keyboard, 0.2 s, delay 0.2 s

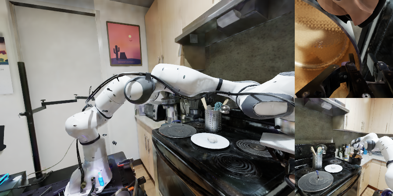R 480 327 377, 20 97 14, -54 -1 84, 27. Camera 395, -1 9 100, 100 7 0

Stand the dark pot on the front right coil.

> x27
